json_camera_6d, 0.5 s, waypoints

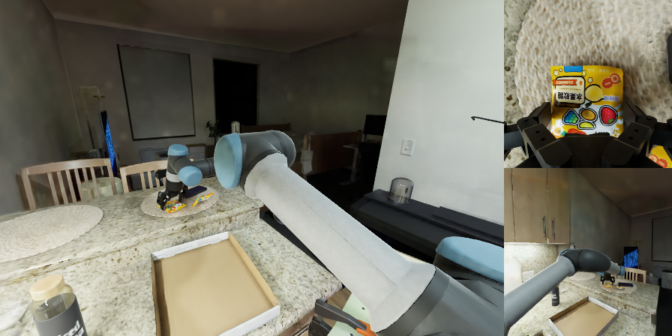R -375 174 953, -27 85 45, 56 -24 79, 84. Camera 466, 1 -96 -29
{"arm": {"position": [-0.375, 0.174, 0.953], "rotation": [-0.783, -0.464, 0.415, 0.563, -0.241, 0.791], "gripper": 0.084}}

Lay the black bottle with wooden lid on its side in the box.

{"arm": {"position": [-0.365, 0.140, 0.897], "rotation": [-0.776, -0.495, 0.391, 0.552, -0.233, 0.801], "gripper": 0.085}}
